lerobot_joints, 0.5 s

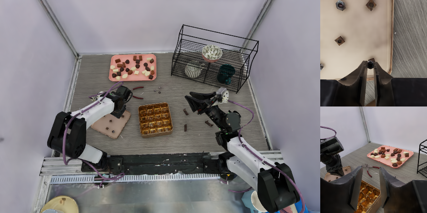R joints 20 53 13 58 -24 21, 264 -121 266, 67 68 30, 74 -64 -22, 30. L joints -22 87 50 -43 -28 -83, 272 250 50, 31 39 -87, 88 -47 11, 12. Camera -133 0 939, 45 2 -89, 2 -100 -1
{"right_j1.pos": 20.0, "right_j2.pos": 53.0, "right_j3.pos": 13.3, "right_j4.pos": 58.5, "right_j5.pos": -23.7, "right_j6.pos": 21.3, "right_grip.pos": 34, "left_j1.pos": -22.1, "left_j2.pos": 87.2, "left_j3.pos": 49.6, "left_j4.pos": -42.9, "left_j5.pos": -28.4, "left_j6.pos": -82.9, "left_grip.pos": 13}

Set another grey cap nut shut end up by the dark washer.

{"right_j1.pos": 29.0, "right_j2.pos": 51.0, "right_j3.pos": 13.2, "right_j4.pos": 50.0, "right_j5.pos": -6.6, "right_j6.pos": 28.3, "right_grip.pos": 35, "left_j1.pos": -19.9, "left_j2.pos": 84.0, "left_j3.pos": 57.0, "left_j4.pos": -43.4, "left_j5.pos": -2.6, "left_j6.pos": -74.0, "left_grip.pos": 0}
